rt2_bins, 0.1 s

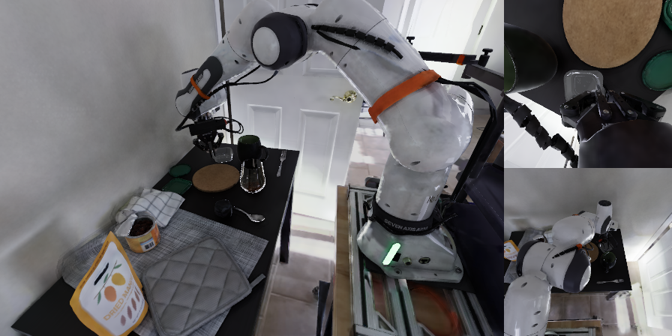R 638 -321 32, -10 -6 -99, 85 52 -11, 7. Camera 182 498 547, 27 -80 -54, -95 -30 -3

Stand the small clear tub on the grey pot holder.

0 128 128 131 128 128 128 254
